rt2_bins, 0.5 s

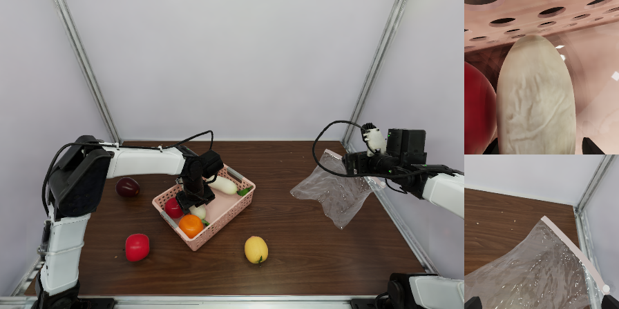R 362 -401 207, 87 -2 -49, 6 -99 15, 95. L 307 123 31, 17 4 -98, 56 -83 6, 65. Camera -173 1 651, 78 0 -63, 0 -100 0

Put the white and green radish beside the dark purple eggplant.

0 128 128 128 128 128 128 0 128 128 128 128 128 128 119
